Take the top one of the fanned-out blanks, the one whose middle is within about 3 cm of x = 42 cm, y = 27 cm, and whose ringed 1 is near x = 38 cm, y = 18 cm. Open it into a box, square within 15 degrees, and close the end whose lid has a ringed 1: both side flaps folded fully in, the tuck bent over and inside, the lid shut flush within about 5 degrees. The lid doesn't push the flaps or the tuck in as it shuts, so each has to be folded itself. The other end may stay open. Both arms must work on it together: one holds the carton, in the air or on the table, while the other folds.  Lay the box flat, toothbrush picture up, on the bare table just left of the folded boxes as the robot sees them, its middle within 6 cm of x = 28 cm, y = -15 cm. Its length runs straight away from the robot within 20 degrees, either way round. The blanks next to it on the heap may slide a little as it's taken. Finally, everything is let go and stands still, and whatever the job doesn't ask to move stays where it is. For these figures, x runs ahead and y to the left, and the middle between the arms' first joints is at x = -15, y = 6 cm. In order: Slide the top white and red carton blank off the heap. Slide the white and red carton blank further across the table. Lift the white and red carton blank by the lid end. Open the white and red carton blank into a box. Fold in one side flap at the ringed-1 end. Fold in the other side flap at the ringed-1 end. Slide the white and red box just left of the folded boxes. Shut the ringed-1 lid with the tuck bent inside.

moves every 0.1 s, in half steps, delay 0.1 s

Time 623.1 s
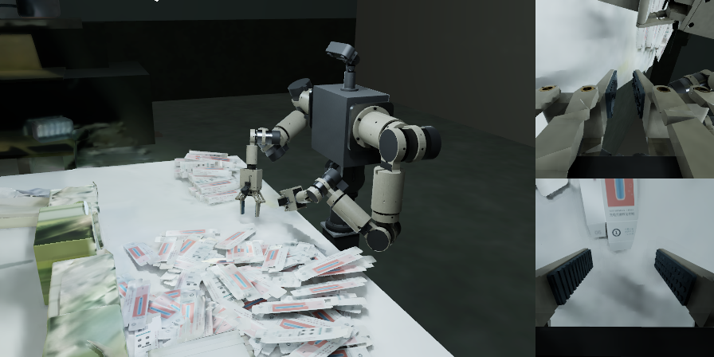C520 R484705695496597476416510553064e498645774 L515687691469543585474411536017e593681604

R499502497 L502498494e501494479
R499500497501498503500 L501498496e498490470
R499500497 L501500496
R499502497499498502500 L502500494
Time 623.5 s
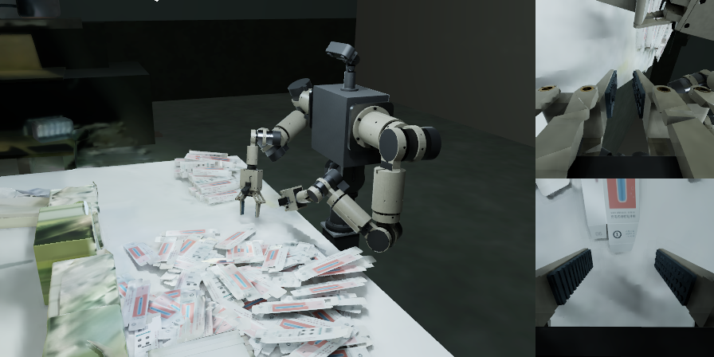C520 R484705694495597476415508551064e499644774 L515686691469543585474410536017e593680600

R499502496499496502500 L502498494e494482457
Re492490499 L502500494
R499500497501498503500e492488499 L502500494
R496500499 L501498496
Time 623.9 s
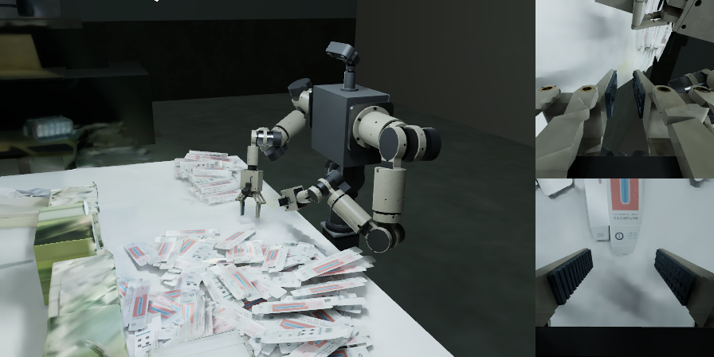C520 R484705693494597476413507549064e498644774 L515686690469543585474410536017e591677592

R499502497499498502500 L503500497
R499502497 L503500497
L501502496
hold
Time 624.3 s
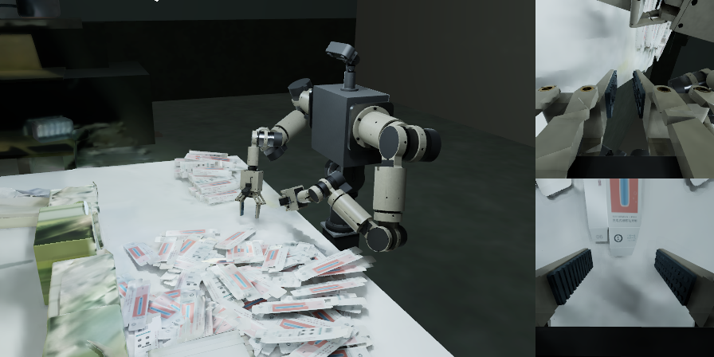C520 R483705693493597476413506548064e498643773 L516685689469543585474410536017e590674587

hold
hold
R497510497503496499500
R496518494506496496500
R495516496506498496500
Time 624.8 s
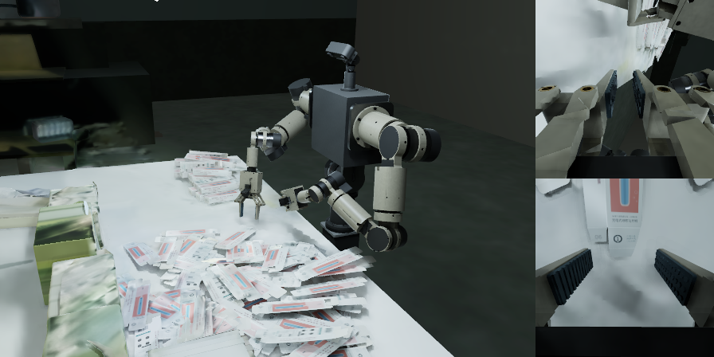C520 R483708692495597478412507547064e499642772 L516685689469543585474411536017e590673586

R497514497505498498495
R497514497505498498495
R497514497
R497512497503500499500
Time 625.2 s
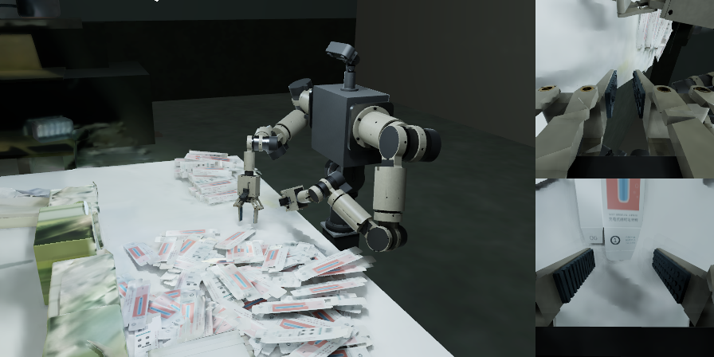C520 R482710692497598481411507546060e501639768 L516685689469543585473411536017e590673586

R498506499e496482492
R500506500503500499500e495484496
R496510501
R500508500503498499500
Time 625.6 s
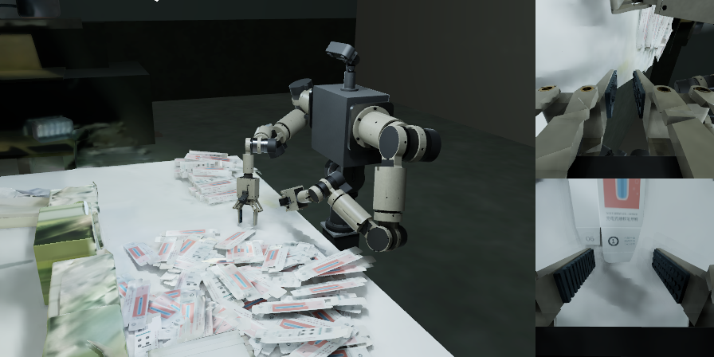C520 R482712691498598482411507546060e501637766 L516685689469543585473411536017e590673586

R502508501
R501508498
R500508500503500499500
R500506500e503486491
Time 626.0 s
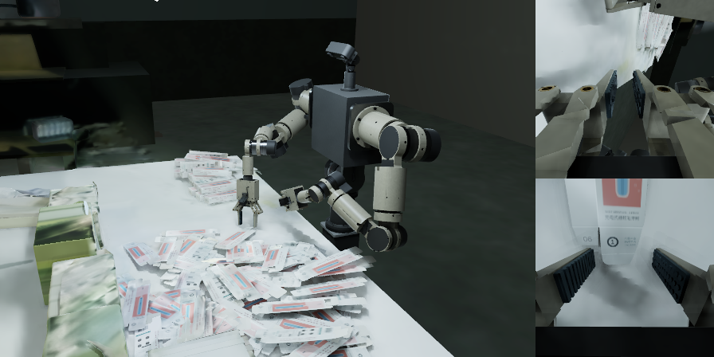C520 R482714691499599484411507545060e503636765 L516685689469543585473411536017e590673586

R500502500
R497502501502502501492
R499502502500502500492
R499498502500500500480
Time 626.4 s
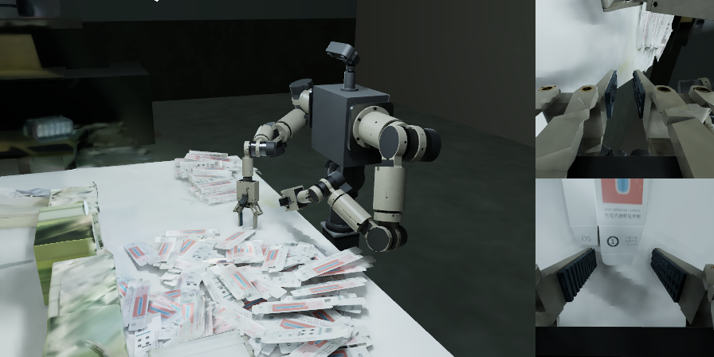C520 R482715691499599485411507546053e504634763 L516685689469543585473411536017e590673586

R499498502501500498484
R500498500500500500490
hold
R500496500
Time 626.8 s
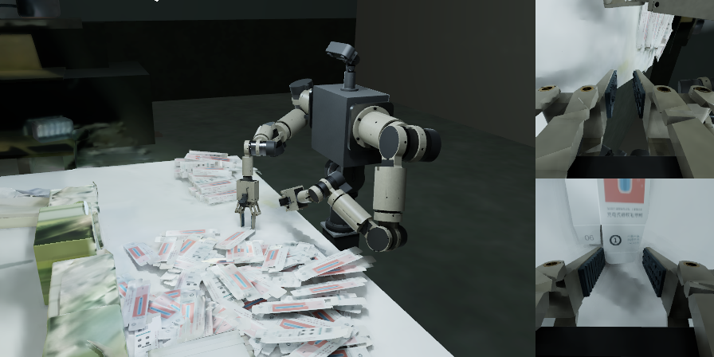C520 R482715691500599485411507546041e503634764 L516685689469543585473411536017e590673586

R500492500
R500490500
R497488501
R497492501
